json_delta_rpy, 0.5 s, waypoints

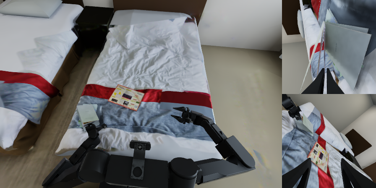R 394 -200 260, 20 98 1, 67 -14 73, 49. L 329 400 66, 77 52 -37, -31 -21 -93, 4. Camera -101 -2 1152, 57 3 -82, 9 -100 3

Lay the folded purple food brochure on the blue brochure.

{"right": {"position": {"x": 0.0, "y": 0.0, "z": -0.3}, "rotation": {"roll": 0.1, "pitch": 0.1, "yaw": 0.0}, "grip": 0.50}, "left": {"position": {"x": -9.4, "y": -6.9, "z": -30.0}, "rotation": {"roll": -10.9, "pitch": 15.1, "yaw": -1.2}, "grip": 0.10}}
